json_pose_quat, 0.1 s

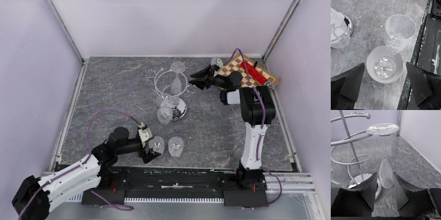R 455 -95 175, 24 96 14, 97 -24 -1, 35. L 142 79 101, 32 -87 -37, -93 -36 4, 89. Camera -167 9 952, 50 3 -87, 1 -100 -3
{"right": {"position": [0.455, -0.095, 0.175], "rotation": [0.468, -0.517, -0.403, -0.593], "gripper": 0.035}, "left": {"position": [0.142, 0.079, 0.101], "rotation": [0.331, 0.690, -0.460, 0.451], "gripper": 0.089}}

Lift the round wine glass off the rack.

{"right": {"rotation": [0.468, -0.516, -0.403, -0.593]}, "left": {"position": [0.132, 0.120, 0.133], "rotation": [0.319, 0.694, -0.457, 0.456], "gripper": 0.090}}
